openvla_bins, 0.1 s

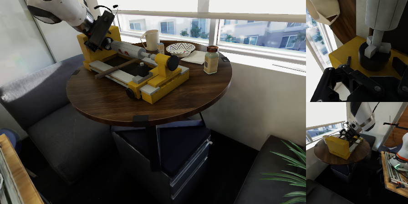R -233 -295 832, 22 10 97, -47 88 1, 89. Camera 370, -11 -79 -60

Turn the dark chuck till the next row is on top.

128 128 128 128 128 129 255
